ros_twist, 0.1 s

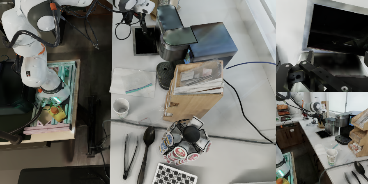R 581 292 170, 18 3 -98, -16 99 1, 88. Camera 473 -572 1002, 4 45 -89, 100 -8 0

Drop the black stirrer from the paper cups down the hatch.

twist: {linear: {x: -0.006, y: -0.001, z: 0.016}, angular: {x: 0.00, y: 0.00, z: 0.00}}
gripper: {position: 0.088}
